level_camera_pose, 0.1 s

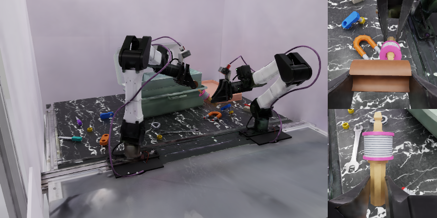R 235 460 1287, -98 15 -12, -9 15 98, 20. L 135 386 1301, 95 29 13, 18 -14 -97, 68. Camera 583, 0 37 93, 100 0 0
R559615572402515488491515598020 L534596575595529513518486403068

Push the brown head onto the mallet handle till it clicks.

R559615572402515488491515598000 L536598572596528508513483402026
